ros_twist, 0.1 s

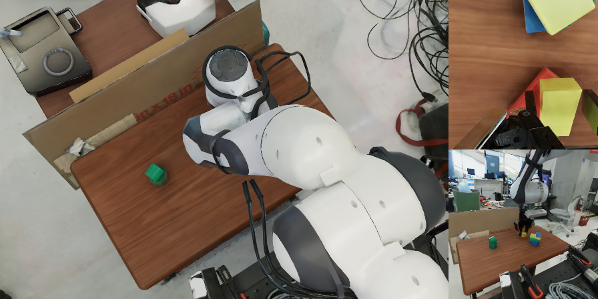R 639 -33 32, 0 0 -100, -13 99 0, 46. Camera 279 183 1289, 24 -14 -96, -50 -86 0

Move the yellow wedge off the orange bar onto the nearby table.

twist: {linear: {x: 0.000, y: 0.000, z: 0.000}, angular: {x: 0.00, y: 0.00, z: 0.00}}
gripper: {position: 0.005}
